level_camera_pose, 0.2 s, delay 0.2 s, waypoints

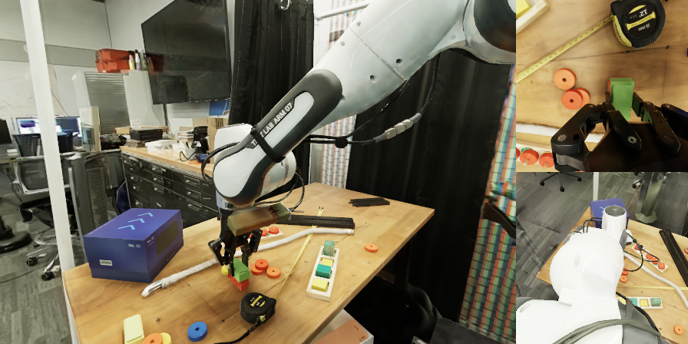R -58 378 543, 0 100 0, -82 0 -57, 32. Camera 426, -1 24 97, 100 3 0
R485594386500600500418500443032

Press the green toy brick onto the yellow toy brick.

R484592384500600500418500443000
